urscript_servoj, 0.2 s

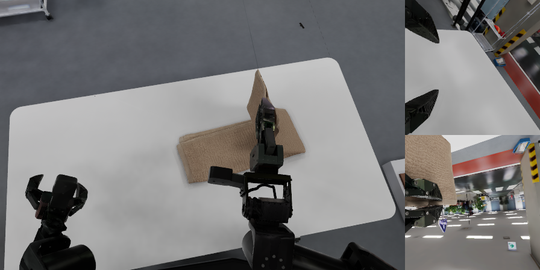R joints -18 -37 53 -128 78 74 25, 540 -232 320, 98 -19 -3, 1 -10 99, 10. L joints 5 8 1 -117 -46 51 -34, 501 350 77, 76 16 -63, -25 -83 -50, 95. Camera 222 -36 999, 36 -5 -93, -14 -99 0
servoj([-0.3116, -0.6477, 0.9269, -2.2320, 1.3527, 1.2914, 0.4281]) # right
rq_move(229) # right
servoj([0.0788, 0.1342, 0.0184, -2.0467, -0.8020, 0.8889, -0.5852]) # left
rq_move(0) # left

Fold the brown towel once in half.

servoj([-0.2957, -0.5885, 0.9677, -2.1658, 1.3719, 1.2935, 0.3793]) # right
rq_move(255) # right
